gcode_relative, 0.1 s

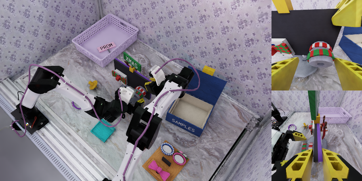R 449 -91 177, -1 88 -48, 100 1 1, 19. L 386 -53 102, 96 8 -26, 8 -100 -1, 84. Camera -68 -481 1057, 42 38 -82, 67 -74 -1

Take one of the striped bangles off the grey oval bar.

T1 G91 G1 X0.0 Y0.0 Z0.0 A0.0 B0.0 C0.0 S18.6
T2 G91 G1 X-0.4 Y-0.3 Z0.4 A0.1 B-0.2 C0.1 S85.1
